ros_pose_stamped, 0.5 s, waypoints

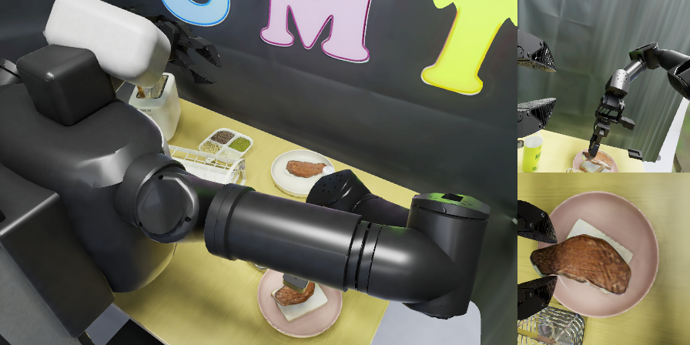R 272 -300 86, 13 11 -98, -8 99 10, 44. L 370 26 477, -14 -96 -24, -24 26 -94, 36. Camera -232 -490 924, 60 40 -69, 55 -84 0
right_pose: {position: {x: 0.2717, y: -0.3000, z: 0.0857}, orientation: {x: -0.038, y: 0.995, z: 0.054, w: 0.069}}
right_gripper: {position: 0.0442}
left_pose: {position: {x: 0.3704, y: 0.0263, z: 0.4767}, orientation: {x: 0.052, y: -0.784, z: 0.605, w: 0.128}}
left_gripper: {position: 0.0356}

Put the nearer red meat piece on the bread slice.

right_pose: {position: {x: 0.2709, y: -0.3004, z: 0.0411}, orientation: {x: -0.040, y: 0.995, z: 0.055, w: 0.067}}
right_gripper: {position: 0.0000}
left_pose: {position: {x: 0.3704, y: 0.0264, z: 0.4768}, orientation: {x: 0.053, y: -0.785, z: 0.604, w: 0.128}}
left_gripper: {position: 0.0360}
